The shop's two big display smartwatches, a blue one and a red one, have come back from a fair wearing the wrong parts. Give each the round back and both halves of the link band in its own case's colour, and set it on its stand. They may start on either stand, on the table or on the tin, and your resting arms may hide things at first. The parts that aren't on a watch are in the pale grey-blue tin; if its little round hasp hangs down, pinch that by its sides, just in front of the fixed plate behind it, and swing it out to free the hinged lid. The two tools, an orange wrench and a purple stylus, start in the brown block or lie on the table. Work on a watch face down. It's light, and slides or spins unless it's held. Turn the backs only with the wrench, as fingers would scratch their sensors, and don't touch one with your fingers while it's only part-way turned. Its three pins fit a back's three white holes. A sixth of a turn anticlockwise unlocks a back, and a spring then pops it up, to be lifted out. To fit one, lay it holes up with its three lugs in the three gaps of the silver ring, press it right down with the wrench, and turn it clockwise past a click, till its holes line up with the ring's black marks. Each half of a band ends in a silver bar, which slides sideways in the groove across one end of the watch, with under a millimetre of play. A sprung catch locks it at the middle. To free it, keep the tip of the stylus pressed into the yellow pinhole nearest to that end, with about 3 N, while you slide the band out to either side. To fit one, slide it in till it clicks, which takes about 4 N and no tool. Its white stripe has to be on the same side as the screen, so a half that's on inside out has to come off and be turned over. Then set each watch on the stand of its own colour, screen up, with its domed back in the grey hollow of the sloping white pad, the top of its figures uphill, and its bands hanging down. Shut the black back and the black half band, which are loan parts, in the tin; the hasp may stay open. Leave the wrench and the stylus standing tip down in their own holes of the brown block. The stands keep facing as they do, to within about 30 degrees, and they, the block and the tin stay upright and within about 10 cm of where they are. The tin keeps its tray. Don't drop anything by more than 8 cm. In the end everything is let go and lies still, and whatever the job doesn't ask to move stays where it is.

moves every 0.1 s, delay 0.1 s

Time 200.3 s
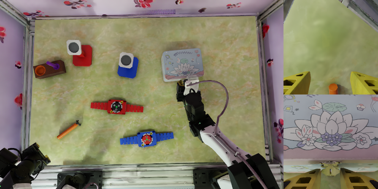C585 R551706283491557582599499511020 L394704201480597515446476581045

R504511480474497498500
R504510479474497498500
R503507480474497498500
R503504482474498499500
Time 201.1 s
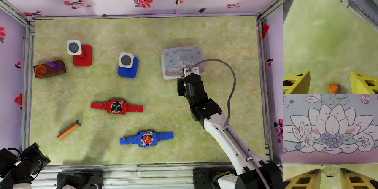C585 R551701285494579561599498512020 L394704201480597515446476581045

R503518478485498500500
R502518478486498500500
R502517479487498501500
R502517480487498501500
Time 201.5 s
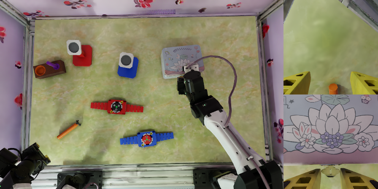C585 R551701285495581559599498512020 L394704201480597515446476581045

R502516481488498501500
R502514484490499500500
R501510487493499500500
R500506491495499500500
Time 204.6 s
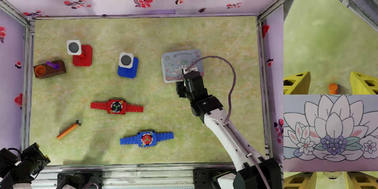C585 R551705281493587549599500514031 L394704201480597515446476581045

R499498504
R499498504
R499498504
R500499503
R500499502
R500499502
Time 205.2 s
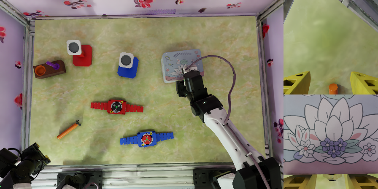C585 R551705281494587549599500513031 L394704201480597515446476581045

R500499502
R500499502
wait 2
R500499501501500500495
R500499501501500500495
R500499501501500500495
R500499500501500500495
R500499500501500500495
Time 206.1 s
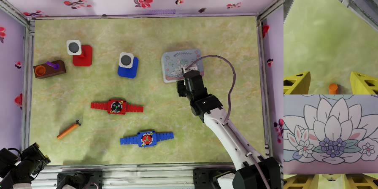C585 R551705282494587550599499513025 L394704201480597515446476581045

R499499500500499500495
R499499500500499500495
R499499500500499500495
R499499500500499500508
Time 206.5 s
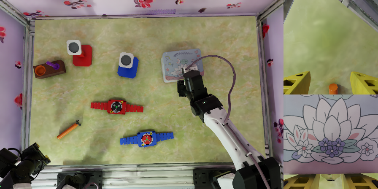C585 R551705282494587550599499513023 L394704201480597515446476581045

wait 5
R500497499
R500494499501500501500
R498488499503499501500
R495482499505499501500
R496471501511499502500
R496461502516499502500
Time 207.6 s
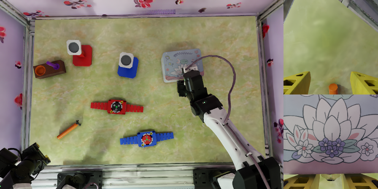C585 R551705282494587550599499513023 L394704201480597515446476581045

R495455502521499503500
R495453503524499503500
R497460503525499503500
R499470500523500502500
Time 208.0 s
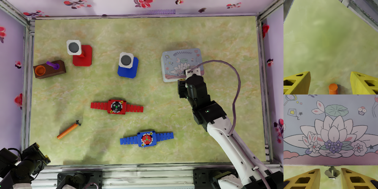C585 R550695282491577564599500513022 L394704201480597516446476581045

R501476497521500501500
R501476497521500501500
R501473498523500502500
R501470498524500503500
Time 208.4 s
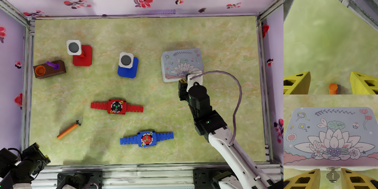C585 R550691282490563577599500514022 L394704201480597516446476581045

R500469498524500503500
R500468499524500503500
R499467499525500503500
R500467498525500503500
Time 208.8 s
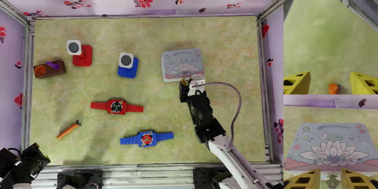C585 R550686282488547587599500514022 L394704201480597516446476581045

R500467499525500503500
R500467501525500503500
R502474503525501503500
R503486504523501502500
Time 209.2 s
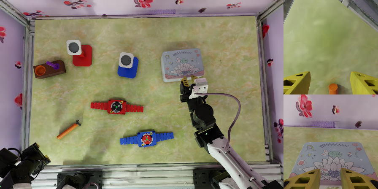C585 R550678283487526596599501514022 L394704201480597516446476581045

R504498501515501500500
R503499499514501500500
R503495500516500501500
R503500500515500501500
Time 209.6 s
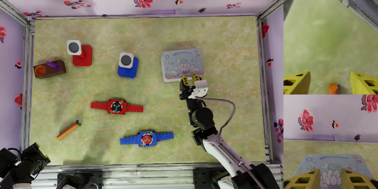C585 R550677286487510599599500513022 L394704201480597516446476581045

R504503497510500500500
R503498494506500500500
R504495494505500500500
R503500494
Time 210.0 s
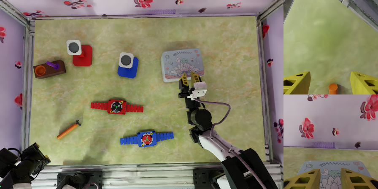C585 R549677287487500599599500513022 L394704201480597516446476581045

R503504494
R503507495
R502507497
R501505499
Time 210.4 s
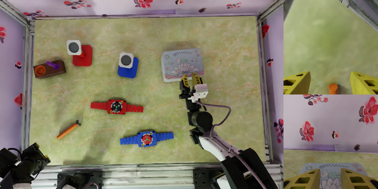C585 R550676286487497599599500513022 L394704201480597516446476581045

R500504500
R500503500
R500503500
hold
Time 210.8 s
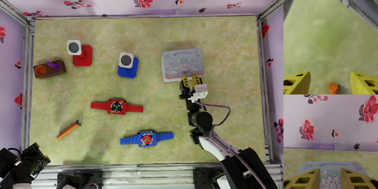C585 R550677285487498599599499513022 L394704201480597516446476581045

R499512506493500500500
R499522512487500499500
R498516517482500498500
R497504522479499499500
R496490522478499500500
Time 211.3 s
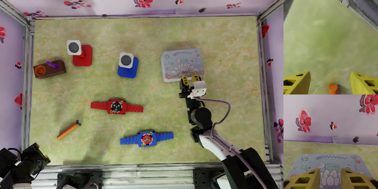C585 R551682288488509599599497512022 L394704201480597516446476581045

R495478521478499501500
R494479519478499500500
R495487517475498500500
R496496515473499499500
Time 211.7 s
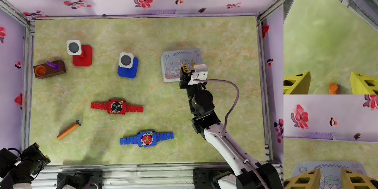C585 R549676297489525596599498512022 L394704201480597516446476581045

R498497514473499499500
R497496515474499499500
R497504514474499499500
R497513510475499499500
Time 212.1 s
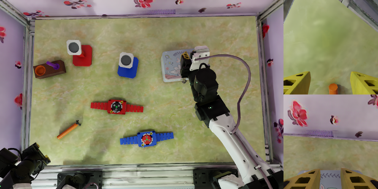C585 R548668306489541591599498512022 L394704201480597516446476581045

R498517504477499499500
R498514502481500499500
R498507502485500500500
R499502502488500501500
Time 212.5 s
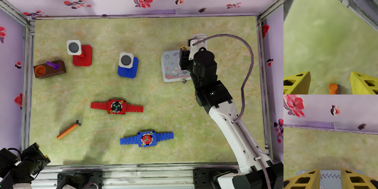C585 R547670311490556583599497513022 L394704201480597516446476581045

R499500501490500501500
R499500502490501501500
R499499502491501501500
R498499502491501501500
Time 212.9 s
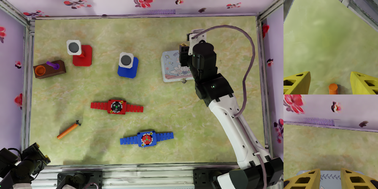C585 R547670313490561579599497514022 L394704201480597516446476581045

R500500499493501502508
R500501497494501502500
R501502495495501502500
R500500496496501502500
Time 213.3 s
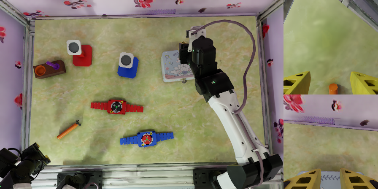C585 R547670314491564576599497514020 L394704201480597516446476581045

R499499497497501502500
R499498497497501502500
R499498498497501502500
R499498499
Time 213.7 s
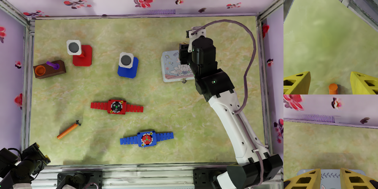C585 R547670313491565575599498514020 L394704201480597516446476581045

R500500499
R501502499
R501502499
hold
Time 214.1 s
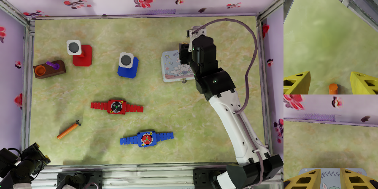C585 R546670313490567574599500513020 L394704201480597516446476581045

hold
hold
R498503487502499500514 L512500510503501496500
R496506474502498500512 L523499520506502491500
R497504474502498500506 L521499518505501492500
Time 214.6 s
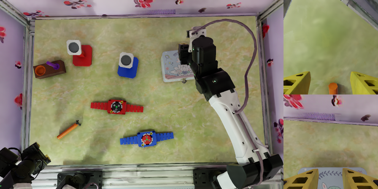C585 R547673312491568572599499513029 L395704202481597517447476581045

R498489472507498502500 L520499517506499491500
R495477473513498504500 L518498515505498490500
R496480466513498504500 L519498517506499489500
R495485465513498504500 L520497519506499488500
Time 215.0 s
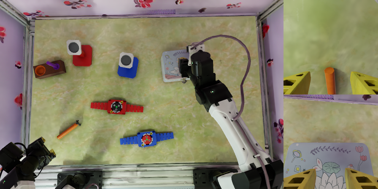C585 R550683300492572569599498514032 L401704208489597523447474581045

R496489467513499504500 L521496521506500487500
R498491468512499504500 L520495522507500488500
R499490468513500504500 L519494523507500488500
R500490469513500504500 L519494524508499488500
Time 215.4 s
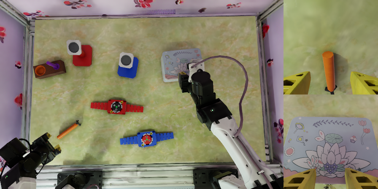C585 R551688287489571570599500516032 L408705213500596529445476580045

R500490469513500503500 L517493525508499489500
R500491472513500503500 L509494518507499492500
R500491476512501503500 L501494512505498495500
R500491481512501503500 L495495508504498498500
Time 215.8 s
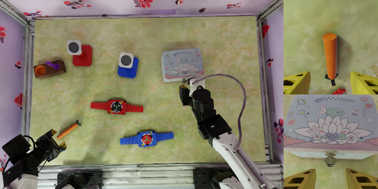C585 R552693275487569571599501517032 L413705216510594532443479580045

R500489485511501502500 L494496507504499499500
R500487488511501502500 L493496506503498500500
R499484494510501502500 L493496506503499500500
R500485500510502502500 L494497506503499500500
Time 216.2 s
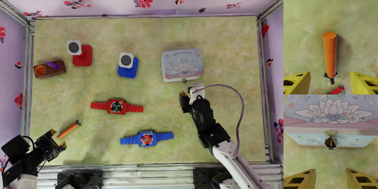C585 R553696269486568572598501518032 L413705217511594533442479579045

R500488503509502502500 L494497506
R501492503509502501500 L495497506
R501496503507502501500 L495497507
R502499503506502500500 L495497507
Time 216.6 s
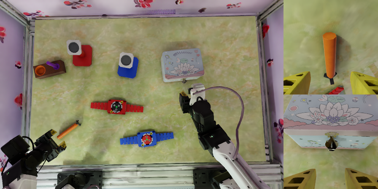C585 R553696270486565575598502517032 L413704217511594533441479578045

R502502504505502500500 L496497506
R502503502505502500500 L496496506
R502501501504502500500 L497496505
R502498500504501500500 L498497503
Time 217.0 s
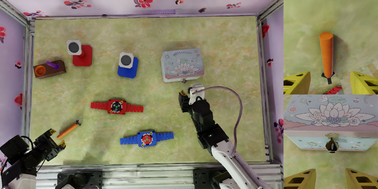C585 R552697271485564576598502517032 L412704218511593535441478578045

R502496500505502500500
R502496500504501499500
R502497499504501499500
R502497500503501499500
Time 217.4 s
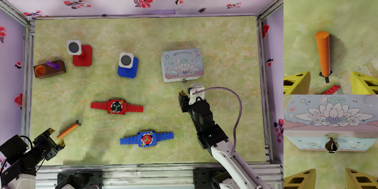C585 R553697271486563577599502517032 L412704218510593536441477578045

R501496500503501500500
R501495501
R500496500
R499496500
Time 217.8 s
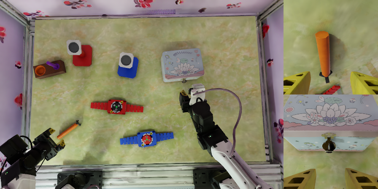C585 R553697271487561578599502515032 L412704218510593536441476578045

R499496500
R499497500
R499497500
R498499504500500500500
R497502509499501499500
R496504514498501499500
R495507519497501499500
R494510521496501498500
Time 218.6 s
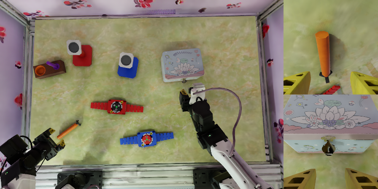C585 R553697273488561578599501515032 L412704218510593536441476578045

R495513518495502498500
R498512513495502498500
R499512511494502498500
R499513509494502498500
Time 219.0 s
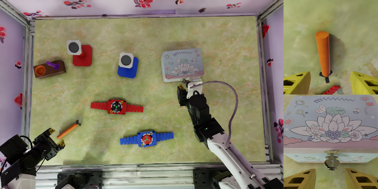C585 R551697278488561578599501514032 L412704218510593536441476578045

R499513508494502498500
R501515507494502498500
R501517506494501498500
R501517507494501498500
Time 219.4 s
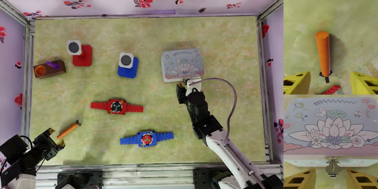C585 R550698280489561578599501513032 L412704218510593536441476578045

R501517507494501498500
R500514506494501498500
R500513504495501498500
R501512503495501498500
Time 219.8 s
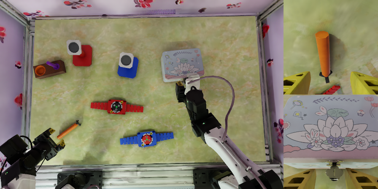C585 R550699281489562577599500513032 L412704218510593536441476578045

R502513502495501498500
R503513502495501499500
R502513502495501499500
R502511500495501499500
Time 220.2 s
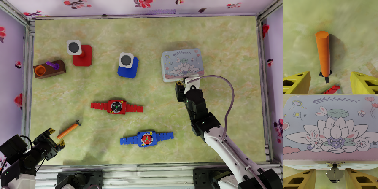C585 R550700282490563577599500513032 L412704218510593536441476578045

R502507500496501499500
R502503500
R502501500
R502501500
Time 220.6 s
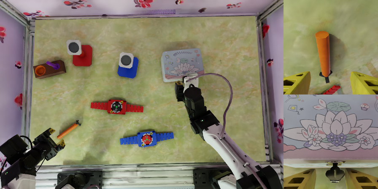C585 R550702282491566575599499513032 L412704218510593536441476578045

hold
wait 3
R501502501
R503503501
R503503501
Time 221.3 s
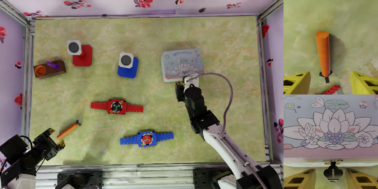C585 R550702281492567574599499512032 L412704218510593536441476578045

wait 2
R498500500
R498500500
R498500500
R498500500
R498500499
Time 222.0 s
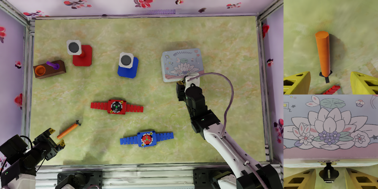C585 R551703282492567574599499511032 L412704218510593536441476578045

R499501499
R499502498
R499503497
R499503497
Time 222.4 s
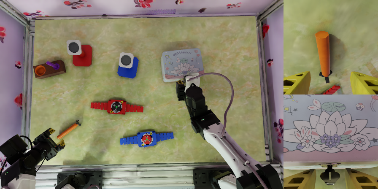C585 R551702282492566575599500511032 L412704218510593536441476578045

R499502498
hold
R499500499499500500495
R499500499499500500495
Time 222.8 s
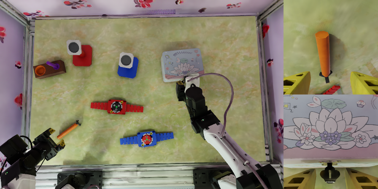C585 R551703282492566574599500512031 L412704218510593536441476578045

R500500499499500500495
R500500500499500500495
R500500499499500499495
R500500499499500499495
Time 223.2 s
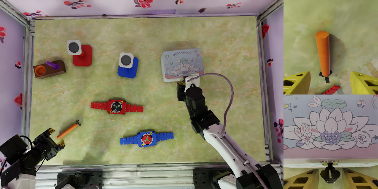C585 R551703282491566574599500512024 L412704218510593536441476578045

R500500500499500499495
R501500500500501499495
R501500500500501499495
R502500500500501499495
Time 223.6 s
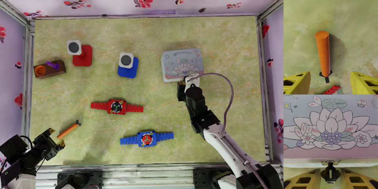C585 R551703282491566574599500512020 L412704218510593536441476578045

R502500500500501499495
R502500500500501499508
hold
hold
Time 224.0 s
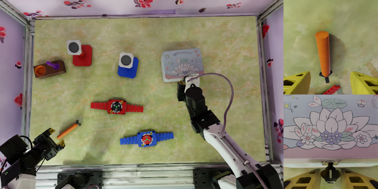C585 R551703282491566574599500512020 L412704218510593536441476578045

hold
hold
hold
hold
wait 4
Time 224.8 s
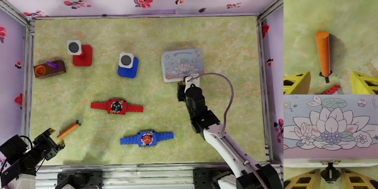C585 R551703282492567574599499512020 L412704218510593536441476578045

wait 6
R500497501
R500495500
R498488501503499501500
R496481501505498502500
R495469502511498502500
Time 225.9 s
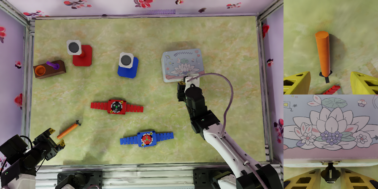C585 R551703282493567574599499511020 L412704218510593536441476578045

R495457503516498503500
R495451503521498503500
R495451503525498504500
R494456502526497504500
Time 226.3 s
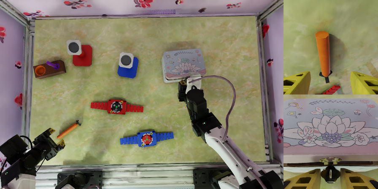C585 R552697282493560580599498510020 L412704218510593536441476578045

R494457502526497504500
R493453503528496504500
R492448504530496505500
R492445505531496505500
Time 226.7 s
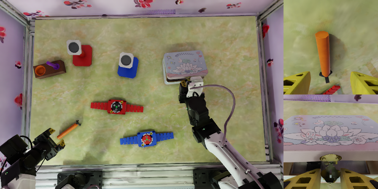C585 R552693281493547588600497509020 L412704218510593536441476578045

R491444505532496505500
R492449507531496505500
R494456508530496506500
R494462508527496506500
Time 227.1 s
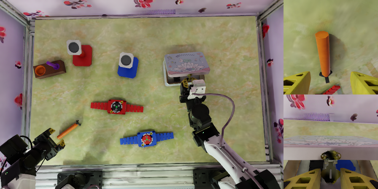C585 R552687283493530595600496509020 L412704218510593536441476578045

R494465507527496506500
R493465507528496507500
R493465506526495507500
R494465502522495506500
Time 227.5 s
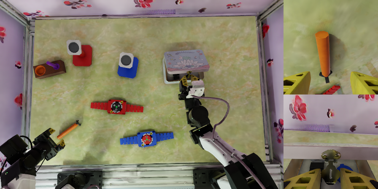C585 R552687286492516598600495508020 L412704218510593536441476578045

R494464499518495506500
R495465498516495506500
R495466498514495506500
R495468498514495506500
